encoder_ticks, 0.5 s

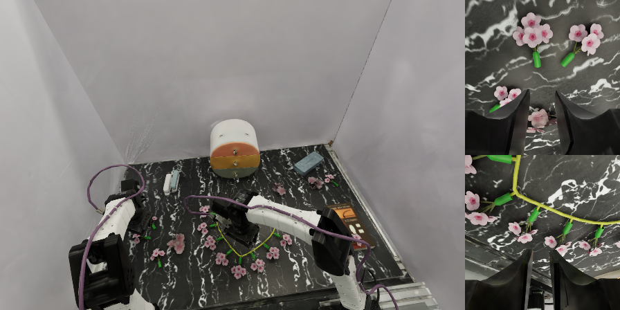R joints 53 120 103 -72 3 -2, 234 -11 98, 6 -2 -100, 82 -57 6, 22. L joints 12 97 71 -50 -15 -58, 327 388 87, 16 30 -94, 94 -33 6, 29. Camera -93 58 892, 69 -4 -72, -8 -100 -3
2648,3409,3219,1232,2083,2031,22,2190,3156,2851,1477,1878,1389,29

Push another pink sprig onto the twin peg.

2685,3354,3020,1439,1985,1474,22,2205,3181,2794,1564,1849,1341,29
